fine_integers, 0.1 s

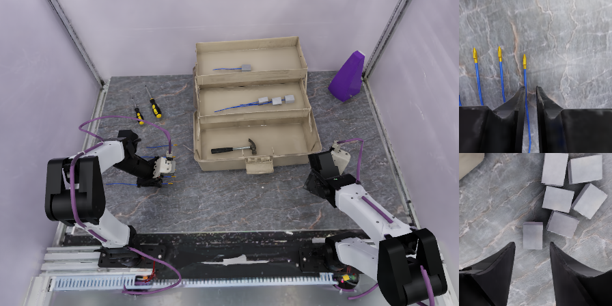R 227 -281 46, 53 -23 -82, -46 -89 -5, 41. L 243 252 24, 1 -59 -81, -100 -3 1, 10. Camera -166 -18 943, 50 3 -86, 2 -100 -2
22721,-28116,4632,28195,-7029,9091,4080,24285,25234,2421,18890,-18336,6010,1009

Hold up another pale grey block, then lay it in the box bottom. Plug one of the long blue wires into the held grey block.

22565,-28228,4194,28103,-6937,8995,3990,24842,25334,2445,18972,-18547,6135,992
